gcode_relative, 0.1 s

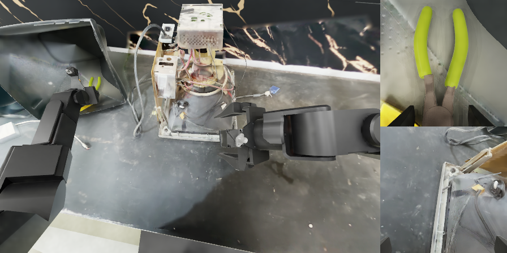R 377 -44 226, 32 65 -69, 88 7 47, 81. L 671 450 32, 74 13 -66, 18 -98 0, 42. Base. Camera 220 27 540, 50 0 -87, 0 -100 0

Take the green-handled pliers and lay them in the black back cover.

T1 G91 G1 X0.0 Y0.0 Z0.0 A0.0 B0.0 C0.0 S81.6
T2 G91 G1 X-6.1 Y-2.1 Z9.8 A0.2 B0.2 C-0.1 S42.4
